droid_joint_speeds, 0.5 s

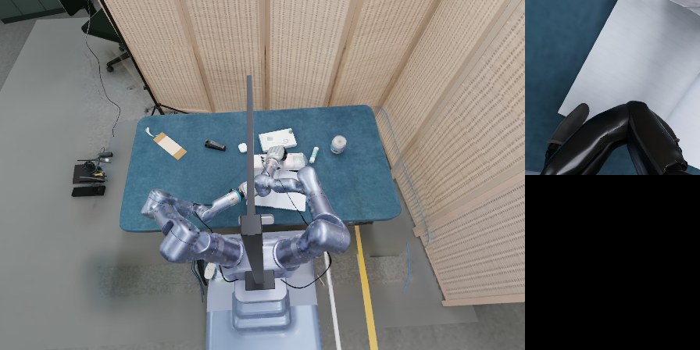R joints 78 -115 36 -62 6 82 -90, 492 -96 76, -1 -1 -100, 100 4 -1, 67, tips -30 90 120, -42 147 132, -40 74 83, -54 74 72, -70 70 65. L joints -44 -99 -8 -87 87 44 55, 341 17 55, 8 -15 -99, 38 -91 17, 48, tips 19 91 120, 37 137 135, 38 78 89, 45 79 65, 59 73 55. Camera -198 -23 1271, 46 1 -89, -1 -100 -1

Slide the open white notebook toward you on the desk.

[0.02, 0.00, 0.01, 0.08, 0.01, -0.07, -0.01, 0.54, 0.000, 0.000, 0.000, 0.000, 0.000, 0.000, 0.000, 0.000, 0.000, 0.000, 0.000, 0.000, 0.000, 0.000, 0.000, -0.12, -0.30, -0.11, 0.20, -0.18, -0.07, 0.18, 0.55, 0.000, 0.000, 0.000, 0.000, 0.000, 0.000, 0.000, 0.000, 0.000, 0.000, 0.000, 0.000, 0.000, 0.000, 0.000]
